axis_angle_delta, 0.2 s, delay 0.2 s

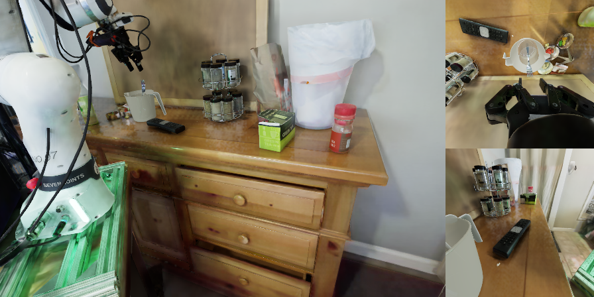R 192 534 225, 25 25 -94, -71 71 0, 51. Camera 227 -579 348, 25 85 -46, 94 -32 -8

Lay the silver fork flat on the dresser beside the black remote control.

position: 0.0 0.1 -1.8; rotation: -0.58 0.05 0.81 2.1; gripper: 5.0
